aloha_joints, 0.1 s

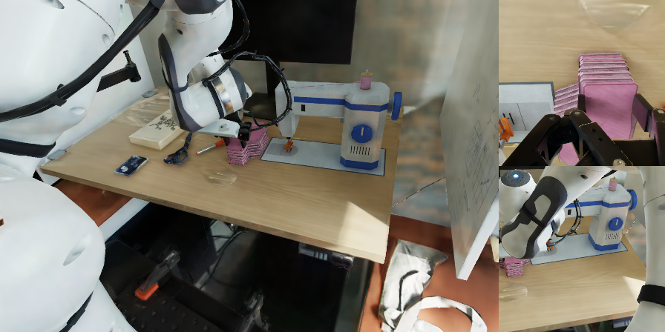R joints 2 46 15 -106 -46 165 42, 642 236 68, 28 6 -96, -20 98 0, 53. Camera -14 -303 610, 64 48 -60, 53 -84 -11
[0.039, 0.796, 0.270, -1.857, -0.802, 2.874, 0.729, 0.60]

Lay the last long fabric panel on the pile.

[0.035, 0.796, 0.278, -1.852, -0.795, 2.859, 0.720, 1.00]
